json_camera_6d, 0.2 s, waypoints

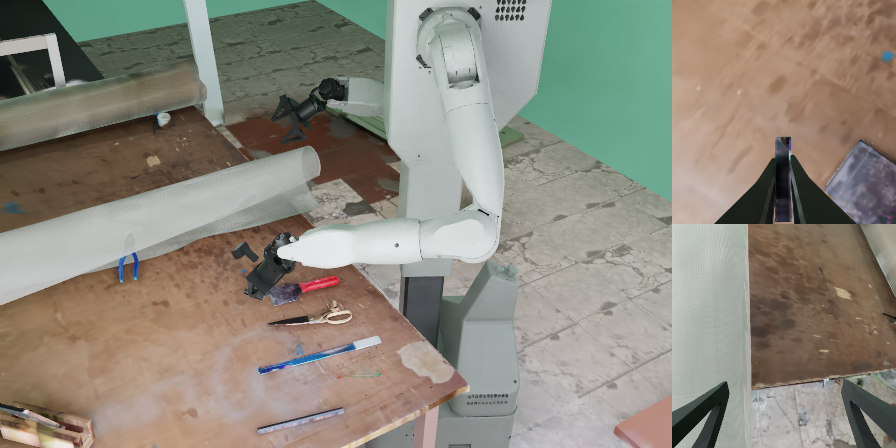R -178 -296 2362, -80 52 31, -34 -81 48, 89. L -214 174 1924, -48 55 69, 48 -49 73, 11. Base. Camera 1297, 0 -83 -56
{"right": {"position": [-0.178, -0.296, 2.362], "rotation": [-0.501, -0.277, -0.820, -0.340, -0.808, 0.481], "gripper": 0.089}, "left": {"position": [-0.214, 0.174, 1.924], "rotation": [-0.736, -0.676, 0.031, 0.481, -0.491, 0.726], "gripper": 0.011}, "base": [0.000, 0.000, 0.000]}

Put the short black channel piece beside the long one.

{"right": {"position": [-0.178, -0.296, 2.362], "rotation": [-0.501, -0.277, -0.820, -0.340, -0.808, 0.481], "gripper": 0.089}, "left": {"position": [-0.194, 0.197, 1.891], "rotation": [-0.773, -0.634, -0.023, 0.404, -0.519, 0.753], "gripper": 0.000}, "base": [0.000, 0.000, 0.000]}
